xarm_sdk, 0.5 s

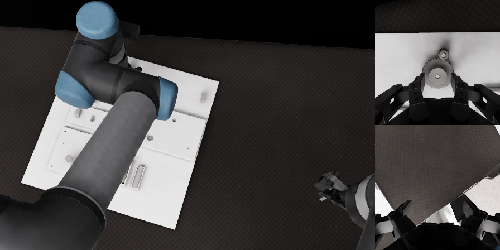R 328 -247 310, -1 -1 -100, -64 -77 1, 85. L 666 207 43, -1 1 -100, -26 -97 -1, 44. Camera 239 20 1111, 28 1 -96, 4 -100 0
right.set_servo_cartesian([328.1, -247.4, 310.5, 179.2, 0.2, -39.5])
right.set_gripper_position(849)
left.set_servo_cartesian([665.8, 206.8, 43.4, -179.6, 0.6, -14.9])
left.set_gripper_position(442)

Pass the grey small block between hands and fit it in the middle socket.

right.set_servo_cartesian([328.1, -247.4, 310.4, 179.2, 0.2, -39.5])
left.set_servo_cartesian([667.9, 206.6, 51.6, -179.7, 0.2, -14.9])
left.set_gripper_position(443)
